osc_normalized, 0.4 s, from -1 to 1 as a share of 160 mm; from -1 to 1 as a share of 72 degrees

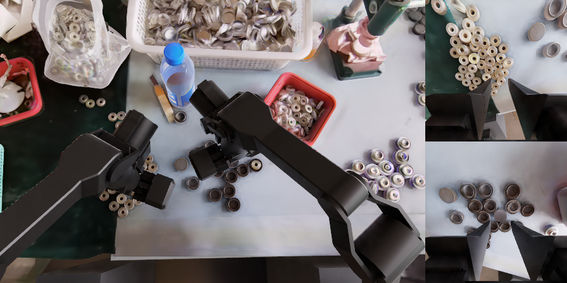R 313 -55 52, -2 0 -100, 42 -91 0, 37. L 254 162 59, 0 1 -100, -36 -93 -1, 30. Camera 149 -3 741, 28 -1 -96, -2 -100 0

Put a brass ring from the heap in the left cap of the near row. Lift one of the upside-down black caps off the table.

[-0.022, -0.014, -0.165, -0.001, -0.001, 0.023, 0.14, -0.007, 0.002, -0.207, 0.000, 0.000, 0.000, 0.32]
